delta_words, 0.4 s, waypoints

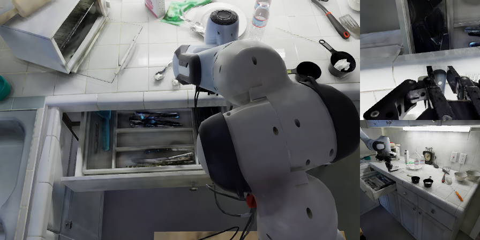R 107 917 580, 1 100 1, -100 1 7, 22. Camera 1165, -1 89 46, 100 1 0

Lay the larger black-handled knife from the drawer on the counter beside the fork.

R left 3 down 13 away 9 ccw 1 close 21
